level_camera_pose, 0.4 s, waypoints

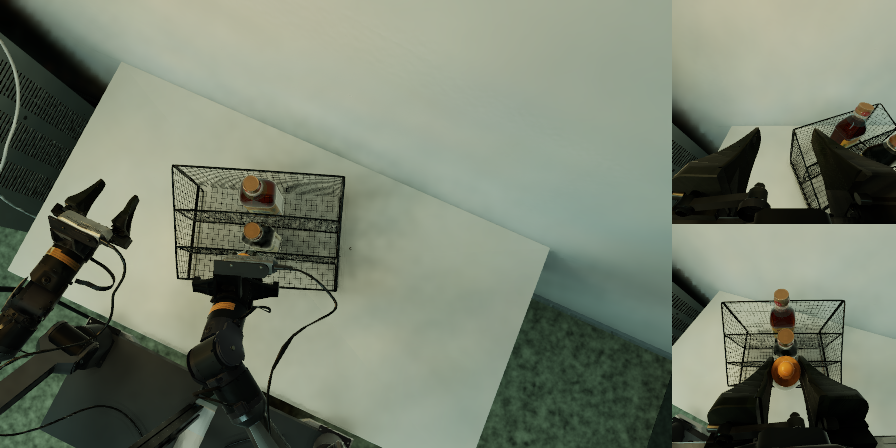R -166 916 67, 3 74 67, 100 2 -7, 30. L -397 902 185, 40 32 86, 90 2 -43, 61. Camera 1250, 0 99 14, 100 0 0
R458729267503574567600502493030 L401726296540532586590502457061

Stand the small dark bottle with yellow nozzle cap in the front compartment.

R458728267504573568600501493000 L400732297537538585591500459062
